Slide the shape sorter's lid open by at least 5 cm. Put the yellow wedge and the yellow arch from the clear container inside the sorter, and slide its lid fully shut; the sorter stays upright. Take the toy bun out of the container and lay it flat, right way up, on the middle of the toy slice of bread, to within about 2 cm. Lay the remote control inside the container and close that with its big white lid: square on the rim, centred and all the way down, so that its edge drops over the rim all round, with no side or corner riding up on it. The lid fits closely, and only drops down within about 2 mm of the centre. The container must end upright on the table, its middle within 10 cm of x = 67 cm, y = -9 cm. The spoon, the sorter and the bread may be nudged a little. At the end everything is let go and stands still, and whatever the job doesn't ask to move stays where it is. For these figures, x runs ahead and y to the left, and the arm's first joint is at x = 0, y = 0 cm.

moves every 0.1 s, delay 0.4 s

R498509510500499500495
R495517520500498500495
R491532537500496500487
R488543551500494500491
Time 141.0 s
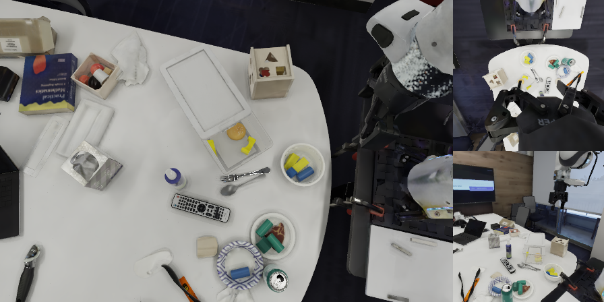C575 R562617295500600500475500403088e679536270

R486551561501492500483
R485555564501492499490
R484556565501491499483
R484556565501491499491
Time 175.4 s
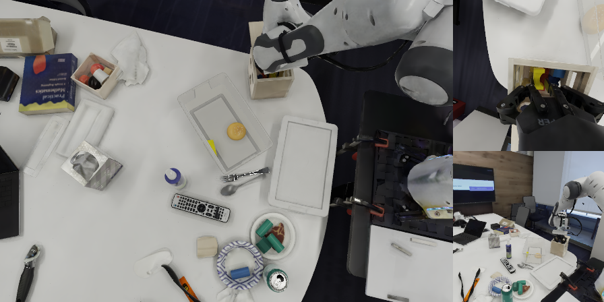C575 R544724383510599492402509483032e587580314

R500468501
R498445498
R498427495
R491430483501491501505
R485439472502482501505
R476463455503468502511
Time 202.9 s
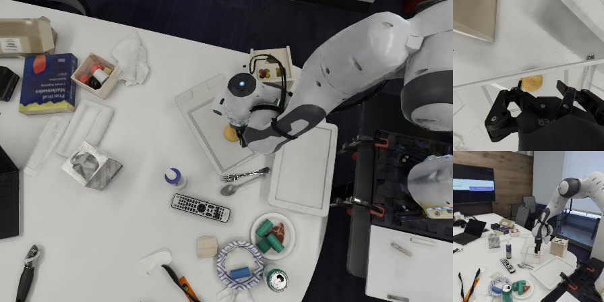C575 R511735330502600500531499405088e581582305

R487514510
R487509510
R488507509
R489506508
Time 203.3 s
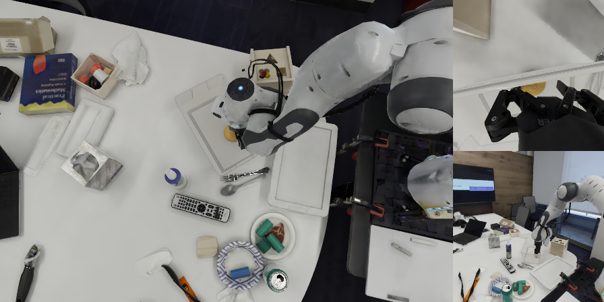C575 R511742330502600500531499405088e580588306

R490507508
R491506507
R494505505
R496503502
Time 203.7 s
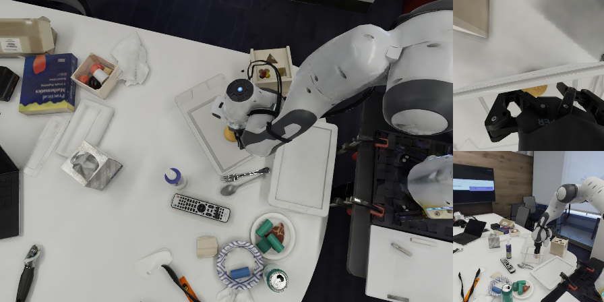C575 R510743331502600500531500405088e579590306

R498501499
R499499498
R500498497
R501498498
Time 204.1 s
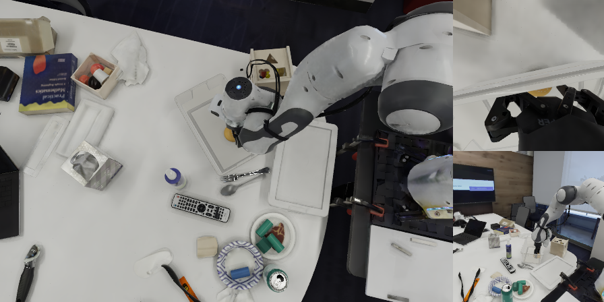C575 R508745333500600500530500405088e579592307

R501498499
R502498499
R502498500
R502498500
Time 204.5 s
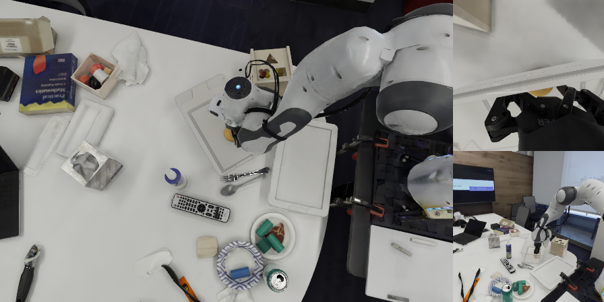C575 R507745333500600500531500405088e579593307

R502498500
R502498499
R502498499
R501498499
R502498499
R502498499
R502498499
R502498499
R502499499500500499460
R502499499500500499460
R502499500500500499460
R501500500500500499460
R501500500500500499460
R501500500501500499460
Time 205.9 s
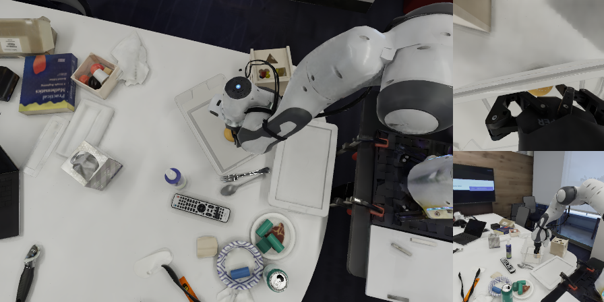C575 R507745333500600499531500405080e579593307

R500500500501500500460
hold
hold
hold
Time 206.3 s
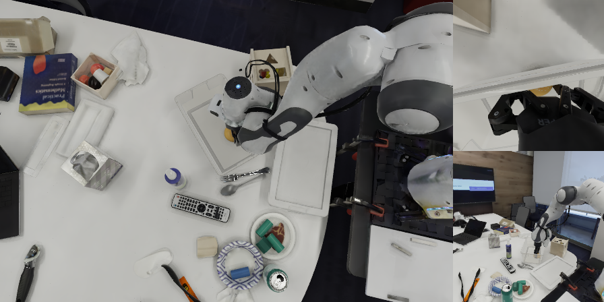C575 R507745332500600499531499405072e579592307

hold
R500484502
R500468502
R501444502
R502425501
R504413496
R506407492
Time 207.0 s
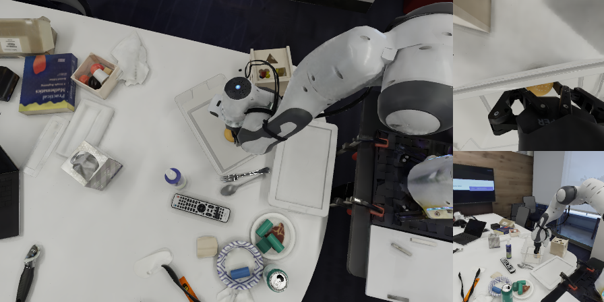C575 R507743332500600500531500405072e579590307

R503422469499505499490
R499439448499510499490
R493468426499514499490
R489491414499516499490
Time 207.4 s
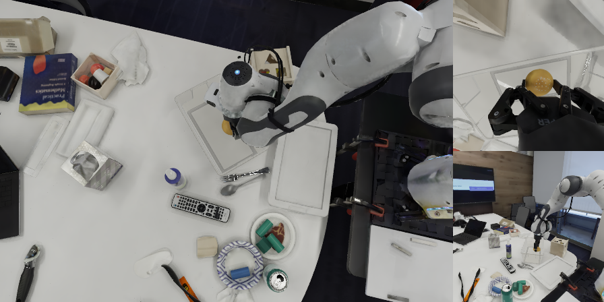C575 R505724333499600501531501405072e584578304

R486506412499516499490
R484512416500517500490
R481513422500517501490
R477514424500518501490
